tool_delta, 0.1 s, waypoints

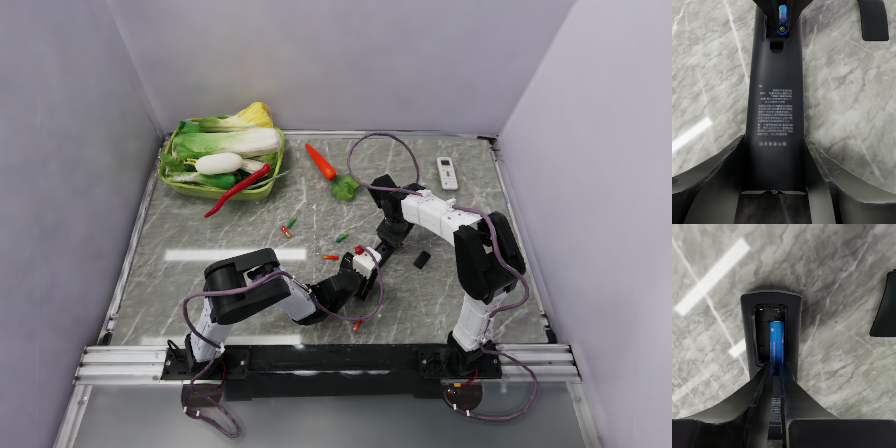R 176 909 503, 20 94 27, 79 1 -61, 9. L 104 935 422, 59 34 73, 78 0 -62, 47. Camera 953, 2 85 52, 100 -2 0

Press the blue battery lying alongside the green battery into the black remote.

R501498502501500500508 L498500499500500500454
